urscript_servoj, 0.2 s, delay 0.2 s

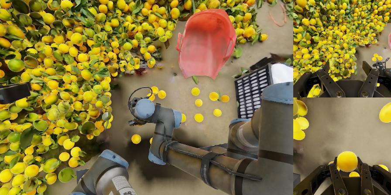R joints -24 -117 -128 -25 97 52, 271 57 110, -12 4 -99, 23 -97 -7, 52. L joints -46 -55 -110 -84 70 41, 380 378 606, 49 -2 -87, -2 -100 0, 88. Camera 239 94 958, 20 -11 -97, -16 -98 8
servoj([-0.4124, -2.0406, -2.2365, -0.4437, 1.6956, 0.9042]) # right
rq_move(104) # right
servoj([-0.7974, -0.9538, -1.9162, -1.4747, 1.2143, 0.7160]) # left
rq_move(0) # left

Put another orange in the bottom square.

servoj([-0.4392, -2.0537, -2.2406, -0.4254, 1.6883, 0.8894]) # right
rq_move(219) # right
